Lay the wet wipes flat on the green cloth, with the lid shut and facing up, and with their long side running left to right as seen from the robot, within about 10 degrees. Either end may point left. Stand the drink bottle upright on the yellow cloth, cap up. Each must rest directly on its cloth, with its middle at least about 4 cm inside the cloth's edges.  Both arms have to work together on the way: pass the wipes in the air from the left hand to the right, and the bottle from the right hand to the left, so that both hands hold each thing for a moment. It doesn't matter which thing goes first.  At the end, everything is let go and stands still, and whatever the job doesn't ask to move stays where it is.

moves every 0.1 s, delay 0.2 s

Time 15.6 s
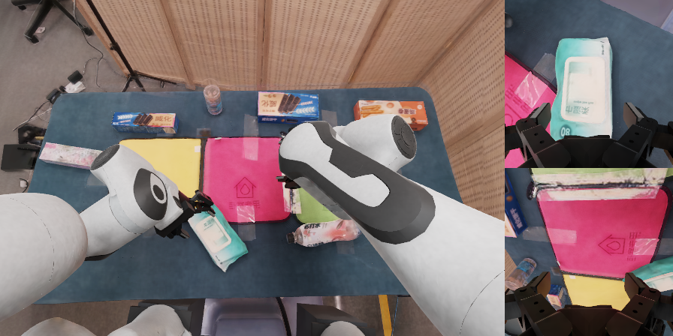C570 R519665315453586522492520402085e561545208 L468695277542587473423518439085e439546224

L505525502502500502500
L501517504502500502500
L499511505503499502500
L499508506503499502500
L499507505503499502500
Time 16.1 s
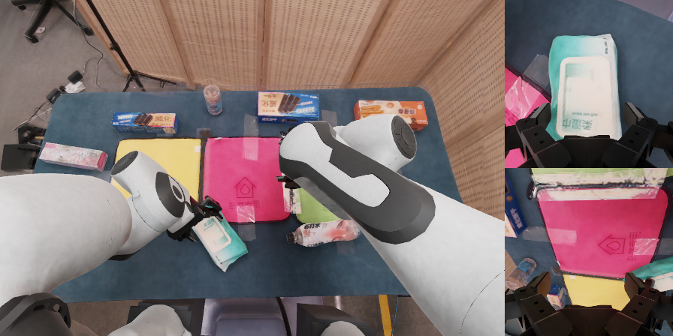C570 R519665315453586522492520402085e561545208 L471703275541586470421517441085e446549233

L500506505503499502500
L499506504503499502500
L500506503
L499505501
L499503501
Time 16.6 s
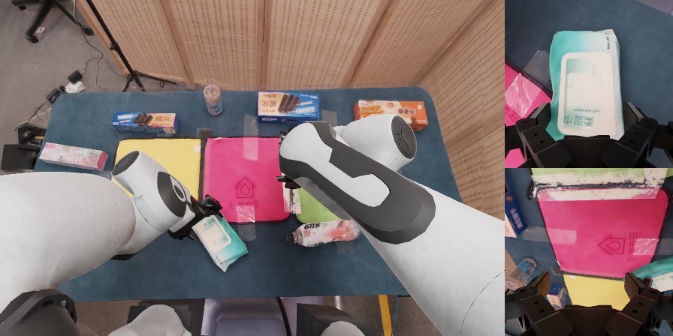C570 R519665315453586522492520402085e561545208 L471704277540587472421517441085e447549233

L499502501
hold
hold
hold
hold
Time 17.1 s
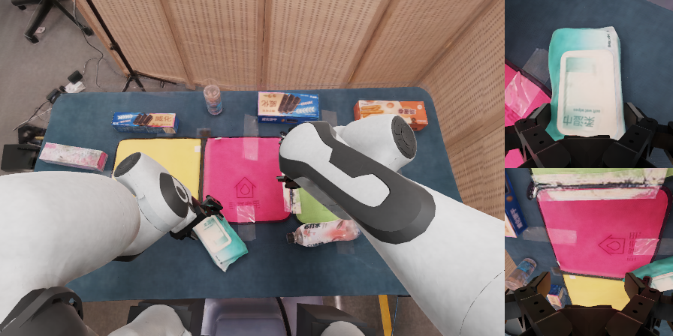C570 R519665315453586522492520402085e561545208 L471705277540588473421517441085e448549234

L498501500500500500460
L498501500500500500460
L498501500500500500460
L498500498499500500460
L498501497499500501460
L498502497499500501460
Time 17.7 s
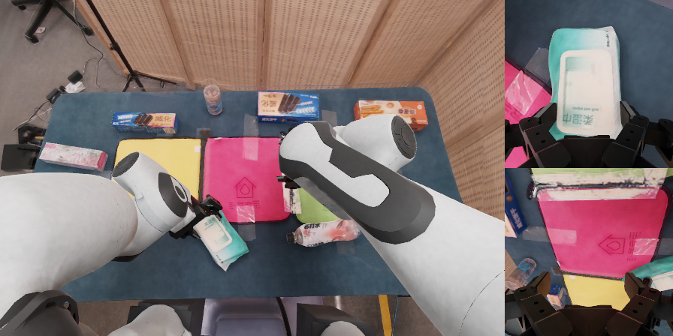C570 R519665315453586522492520402085e561545208 L471704277540588474422518441072e447549233

L498502497499500501460
L498502497
L498502497
L498502497
L498502497
L498502497
L498499497
L498496497
L498491497
L498486497
L498483496
L498480495
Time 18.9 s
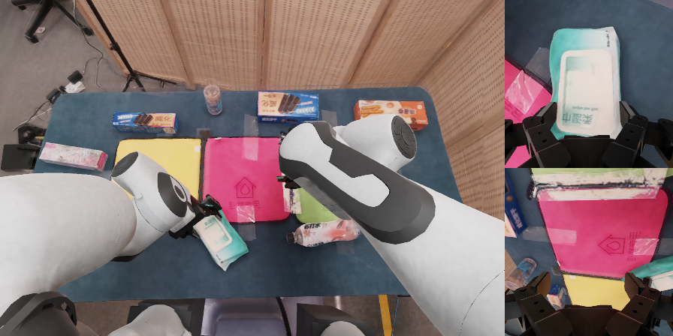C570 R519665315453586522492520402085e561545208 L471704278540588474421519441071e447549233

L499481494
L500482494
L501483494
L501484494
L501484495
